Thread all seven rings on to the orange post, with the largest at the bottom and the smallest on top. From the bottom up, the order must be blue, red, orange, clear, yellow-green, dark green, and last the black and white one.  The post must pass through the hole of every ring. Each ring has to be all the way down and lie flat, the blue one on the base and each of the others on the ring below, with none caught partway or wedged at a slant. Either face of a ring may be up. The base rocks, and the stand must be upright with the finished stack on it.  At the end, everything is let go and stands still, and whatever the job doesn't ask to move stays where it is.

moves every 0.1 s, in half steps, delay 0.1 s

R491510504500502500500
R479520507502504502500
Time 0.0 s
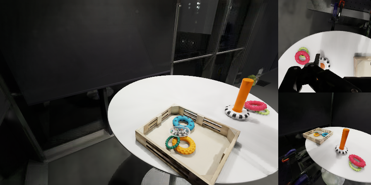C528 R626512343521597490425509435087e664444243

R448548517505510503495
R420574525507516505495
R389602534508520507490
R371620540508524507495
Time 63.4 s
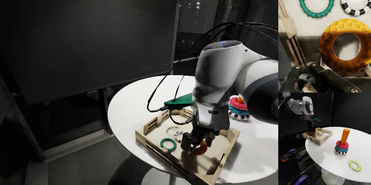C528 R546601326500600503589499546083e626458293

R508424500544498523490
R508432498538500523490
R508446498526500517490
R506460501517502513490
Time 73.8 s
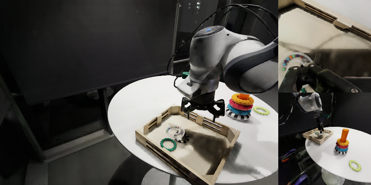C528 R556595355518597513592488462087e623460295

R361532464480504492500
R381526470482504492500
R415520477484504493500
R441512484487504495500
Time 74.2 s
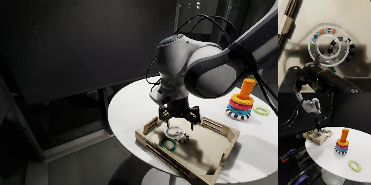C528 R536600350521598506591483463087e612470300

R467504489489504496500
R484498491491504496500
R494494491491504498500
R497492488493502497500
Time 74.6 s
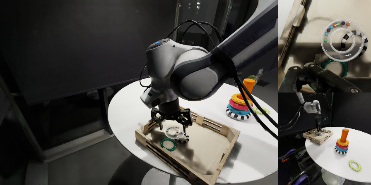C528 R530602350522598504591481463087e608475302

R499490486493502497500
R501490485493502497500
R499492488493502497500
R501494494
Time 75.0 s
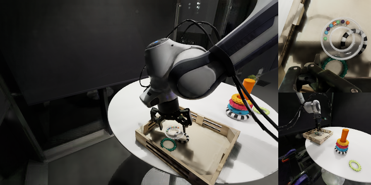C528 R530601349522597502590480462087e608476302

hold
hold
hold
hold
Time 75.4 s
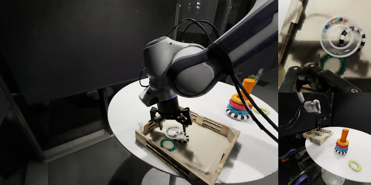C528 R530601348523597501590479461087e608476302

hold
hold
hold
hold
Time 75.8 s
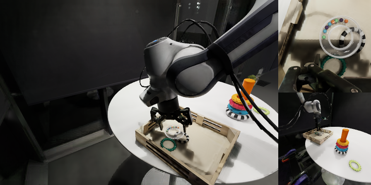C528 R530601349523597500590479462087e608476302

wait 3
R498504500504496499500
R497506503506490499500
R497516503508486498500
R499526504512484497500
R501538504512486499500
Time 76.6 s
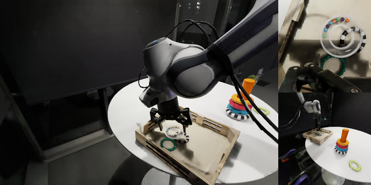C528 R530601348524597501591478465087e607476302

R502546502510490500500
R507548503509494502500
R511546506509496502500
R514534517509498502500
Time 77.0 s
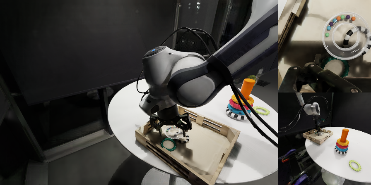C528 R530607347524597503592478469087e606478303

R516522525509498502500
R515512530509498502500
R513508530509498502500
R509506525509498502500
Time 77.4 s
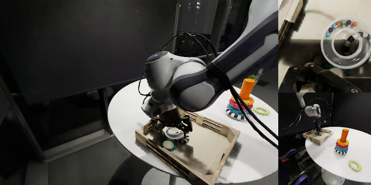C528 R532610350524597504592478468087e606480304

R506504517507496503500
R503504514507496503500
R500504510507496503500
R500504510507496503500
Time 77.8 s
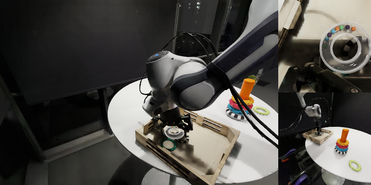C528 R533610351525597504592478468087e606480304

R500504510507496503500
R502504508506498501500
R505504503
R504502499
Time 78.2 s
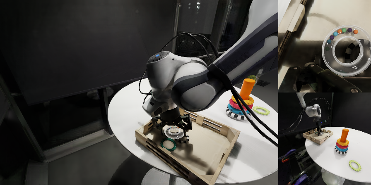C528 R532611352523597506593479469087e606480304

hold
hold
R500496498
R500496500
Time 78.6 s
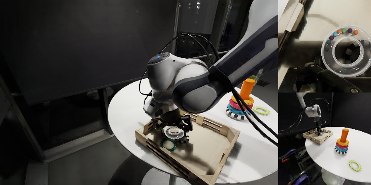C528 R533611352524597507593480469087e606480304

R502496500
R502496502
R502496502
R502496500
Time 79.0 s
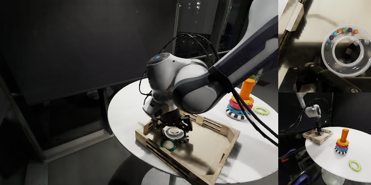C528 R533611352524597507593480468087e606480304

hold
hold
hold
hold
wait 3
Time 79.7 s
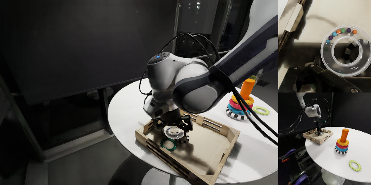C528 R533611352524597507593480468087e606479304

R500500500498500500473
R500500500498500500473
R500500500498500500476
R500500500498500500479
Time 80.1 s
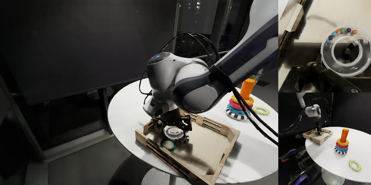C528 R533611352524597508593480468082e606479304

R500500500498500500479
R500500500498500500479
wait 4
R500486498
R498472498
R504438499
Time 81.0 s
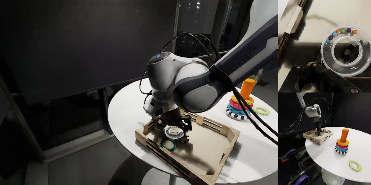C528 R533610353524597507593480468082e607479304

R513408501500498500490
R547388510502498502490
R579378518503498503490
R616376524505498503490
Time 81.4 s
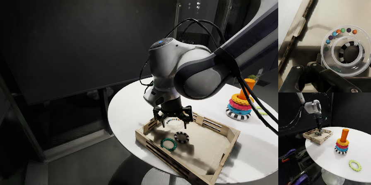C528 R534599355522597509593482468082e611473301

R637376530505498505490
R652384531508498507490
R654394531508496509490
R658410532508496510490
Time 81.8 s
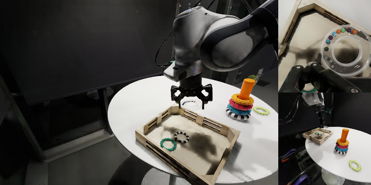C528 R553581363520597511593484467082e624459295

R660420533508496510490
R663432537508496510490
R664440541511496512490
R663444543511496512490
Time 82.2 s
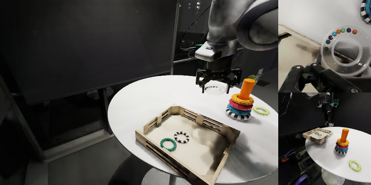C528 R577569370517598515594489467082e638449284

R663446543511496512490
R650448542510496510490
R639450540510496510490
R611462533510494508490
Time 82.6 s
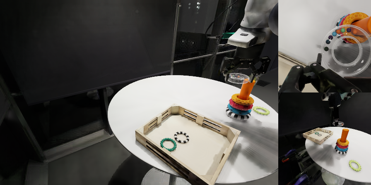C528 R603561378513597519594494467082e647445274

R588472528508494509490
R553498517506496507490
R529520512505496505490
R508532507503496503490
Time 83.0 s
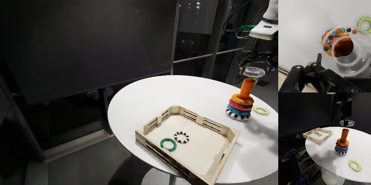C528 R618558383510597522594498467082e651444269

R499536504
R494526509
R495518513
R495510515
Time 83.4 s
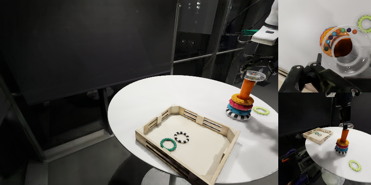C528 R619562381509597521595498468082e651444270

R497506515
R497504515
R497504515
R499504513
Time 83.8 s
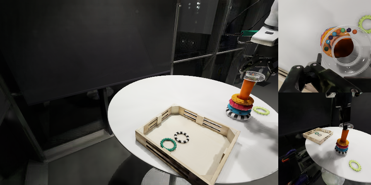C528 R619562382508597522595499468082e651444270

R498504511
R500502508
R499500506
R499498504
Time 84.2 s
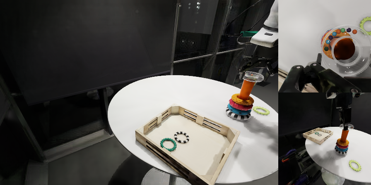C528 R619563383508597523595500469082e651444271

R497496505
R497496503
R498498502
hold
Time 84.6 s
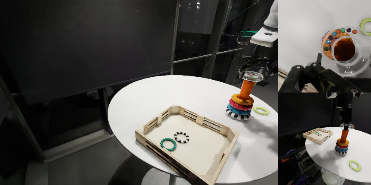C528 R619563383508597523595500469082e651444271

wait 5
R500504498
R500512498
R500518500
R500524500
R500526500
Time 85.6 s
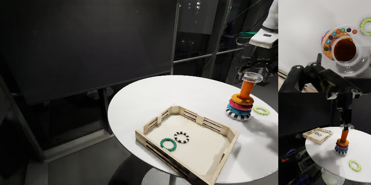C528 R619564383509597522595499469082e650444272

R498526502
R498534502
R498542502
R496554501505504503490
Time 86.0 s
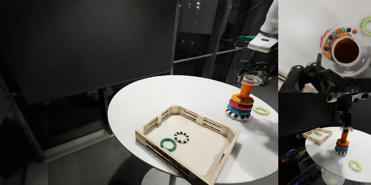C528 R619568384509597522596498470082e650445275

R496562499503504503490
R497562497503504503490
R497560495503504503490
R499548494503504503490
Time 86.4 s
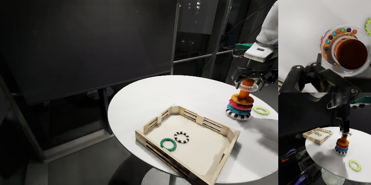C528 R619576384509597522596498471082e649447281

R498536492503504503490
R496520493503504503490
R496510493505504503490
R497502495505504503514
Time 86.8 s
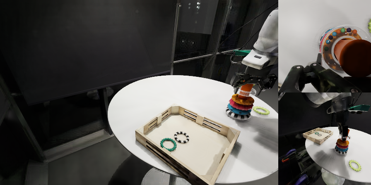C528 R619581384509597522596497471082e648448285

R496502493503506503506
R498502492503506503506
R498502492503504503500
R498504492
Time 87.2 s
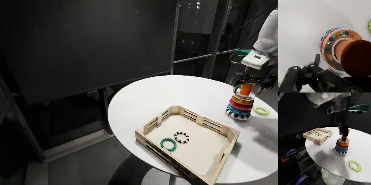C528 R619581384509597523595498470087e648448285

R500504490
R502504489
R504502489
R503502493
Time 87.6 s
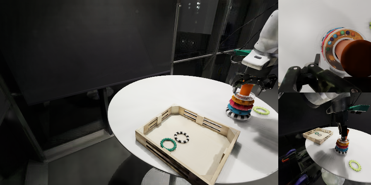C528 R618582384508597524595500469087e648448284

R502502498
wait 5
R497494488
R493488477
R487468458500502500500
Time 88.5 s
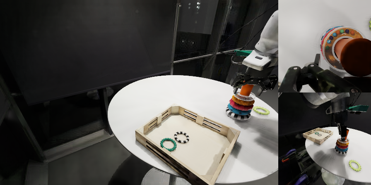C528 R618582383508597523595499469087e648448283

R482444446
R486404456498506502500
R494374464495510505500
R516364486493512506500
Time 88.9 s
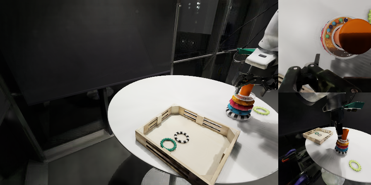C528 R617577377508597522594500467087e649446277

R535368501491510506500
R575394527489512506500
R610420546488514509500
R634462561486514509500
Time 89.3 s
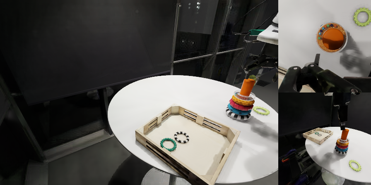C528 R624560378507598519591501460087e653443266

R644492570484514510500
R622540564484514510500
R597578561482514510500
R558624549481514508500
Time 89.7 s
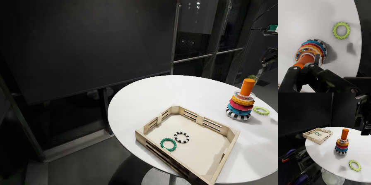C528 R647560385505599513587502450087e655444271

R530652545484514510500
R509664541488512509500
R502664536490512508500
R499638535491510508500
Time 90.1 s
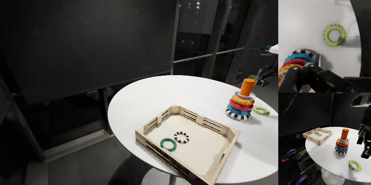C528 R654582386503600504582499443087e654449287

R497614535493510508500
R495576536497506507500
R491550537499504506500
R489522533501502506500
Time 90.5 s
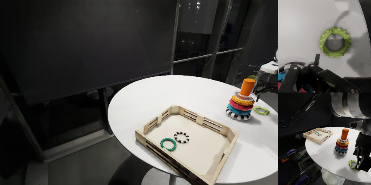C528 R655601387503600499579497439087e653456301

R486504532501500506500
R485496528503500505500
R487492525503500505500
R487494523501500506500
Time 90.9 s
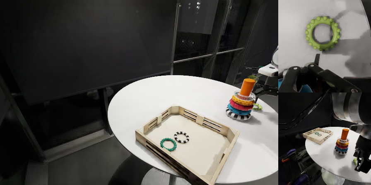C528 R655603388503600499579497438087e652458304

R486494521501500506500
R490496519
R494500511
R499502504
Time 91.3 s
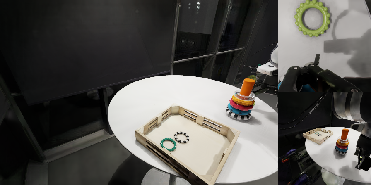C528 R654602391501600501578500438087e653458304

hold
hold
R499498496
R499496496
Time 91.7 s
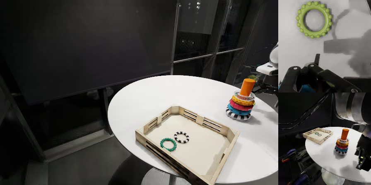C528 R654603391500600500579500438087e653459305

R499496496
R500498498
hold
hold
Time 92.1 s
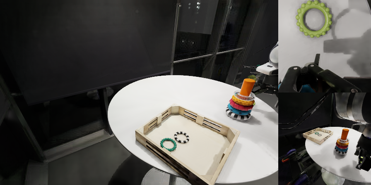C528 R654602391500600500579499438087e653459305

hold
R498498511
R497496523
R494496557
R492500586
R491506600
R491512602
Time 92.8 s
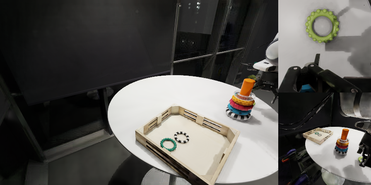C528 R653600398500600500579500439087e653461307

R495516583
R497518564
R500516539
R501512524
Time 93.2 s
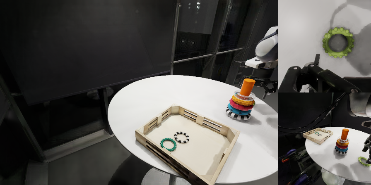C528 R652600409500600500579500439087e652466313

R501510512
R500506508
R501506506
R501506506
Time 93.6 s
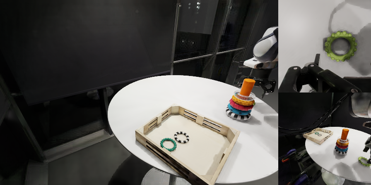C528 R652601410500600500580500439087e652467315

R501506504
R501506504
hold
hold
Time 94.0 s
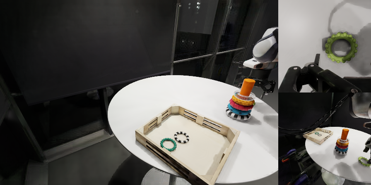C528 R652602411500600499579500439087e652468315

hold
hold
hold
hold
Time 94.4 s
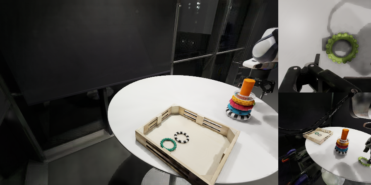C528 R652602411500600499579500438087e652468316

R500508500
R501516504
R499530506
R500540508
R500542508
R502540510
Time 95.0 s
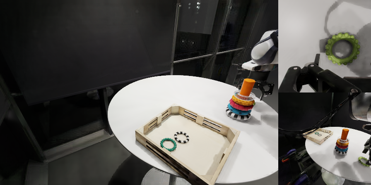C528 R651605411500600498579499438087e652470317

R502532510
R502524508
R502516508506500501500
R500514508506500501500
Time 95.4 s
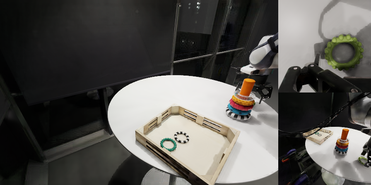C528 R652610410500600497579498438087e652472319

R500508508
R499506506
R499504506
R499504506
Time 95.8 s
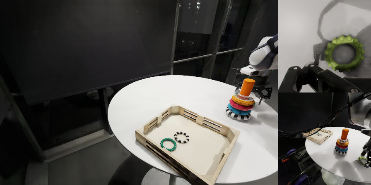C528 R652611411500600497579498438087e652473320

R501504506
R501504506
R501504504
hold
hold
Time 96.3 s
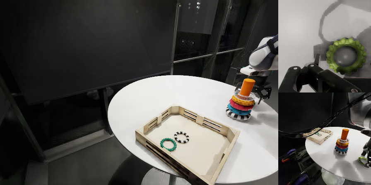C528 R652611412500600499579500438087e652473320

R499500496
R499498494
R499498496
R499496496
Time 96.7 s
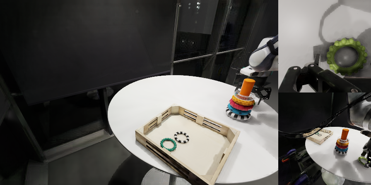C528 R652612412500600500579500438087e652473320

R502496498
R500496498
R500496498500500500460
R500496498500500500460
R500496498500500500460
